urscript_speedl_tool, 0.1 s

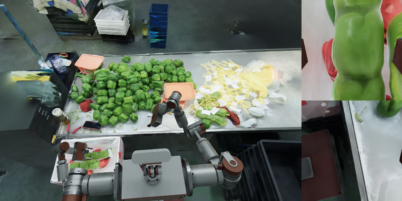R -33 1084 564, -48 87 8, 16 0 99, 83. L -562 1409 417, 52 84 14, 7 12 -99, 72. Camera 1368, -2 82 57, 100 3 0

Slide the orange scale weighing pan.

speedl(in_tool([0.000, 0.000, 0.000, 0.00, 0.00, 0.00]), a=5) # right
rq_move(0) # right
speedl(in_tool([0.003, -0.006, -0.013, 0.00, 0.00, 0.00]), a=5) # left
rq_move(40) # left
